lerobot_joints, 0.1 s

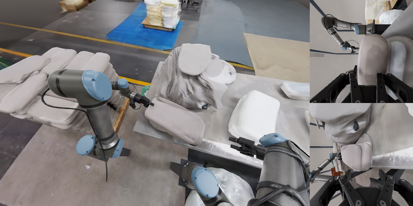R joints -135 -78 -126 -96 136 -38, 230 -498 222, 28 74 -61, -22 -58 -79, 88. L joints -80 -118 -112 -130 25 270, 395 36 150, -28 -96 -2, 0 2 -100, 50. Camera 37 -77 848, 49 13 -86, 25 -97 0
{"right_j1.pos": -135.0, "right_j2.pos": -78.5, "right_j3.pos": -125.6, "right_j4.pos": -96.1, "right_j5.pos": 135.6, "right_j6.pos": -38.0, "right_grip.pos": 100, "left_j1.pos": -80.5, "left_j2.pos": -117.9, "left_j3.pos": -112.3, "left_j4.pos": -129.8, "left_j5.pos": 24.7, "left_j6.pos": 269.7, "left_grip.pos": 57}

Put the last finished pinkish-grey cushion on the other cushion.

{"right_j1.pos": -135.0, "right_j2.pos": -78.5, "right_j3.pos": -125.6, "right_j4.pos": -96.1, "right_j5.pos": 135.6, "right_j6.pos": -38.0, "right_grip.pos": 99, "left_j1.pos": -80.5, "left_j2.pos": -118.0, "left_j3.pos": -112.2, "left_j4.pos": -129.8, "left_j5.pos": 24.6, "left_j6.pos": 269.7, "left_grip.pos": 19}
